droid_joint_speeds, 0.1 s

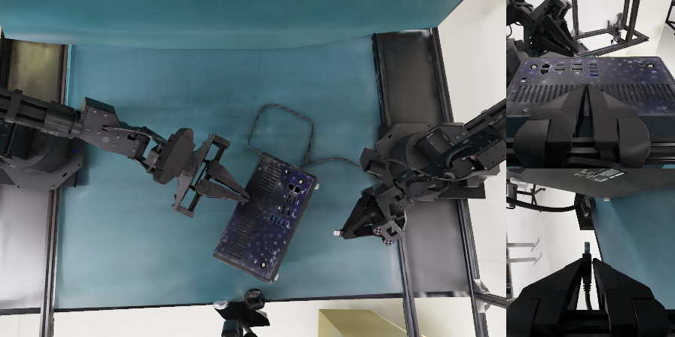R joints 41 -40 70 74 -2 -2, -185 -242 156, -52 68 -51, 55 -19 -82, 7. L joints -7 1 36 34 -33 -26, -125 -23 237, -41 -90 -14, -91 41 0, 0. Camera -179 -17 815, 18 -4 -98, 2 -100 4

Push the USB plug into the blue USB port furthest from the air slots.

[-0.41, -0.08, -0.13, 1.00, 0.48, -0.49, 1.00, 0.00, 0.00, 0.00, 0.00, 0.00, 0.00, 1.00]
